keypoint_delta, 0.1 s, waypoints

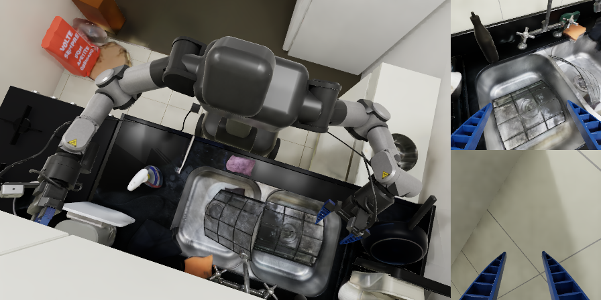R -471 629 -136, -7 -41 -91, -73 64 -23, 49. L 366 910 -140, -52 58 -62, -77 -2 64, 102. Camera 1099, 0 99 16, 100 0 0

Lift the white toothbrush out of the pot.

R532486508506484512508493497
